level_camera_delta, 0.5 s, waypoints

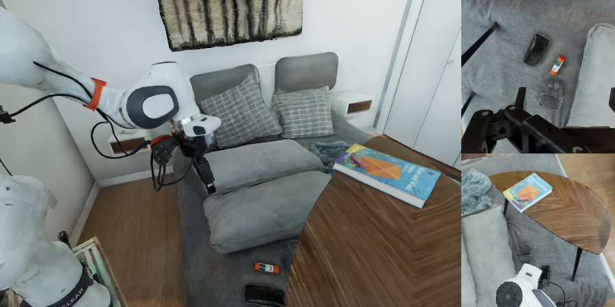R -92 413 510, 20 97 -12, -35 19 92, 88. Camera 404, -3 51 86, 100 6 0

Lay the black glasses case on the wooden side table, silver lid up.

R560701462511527502500
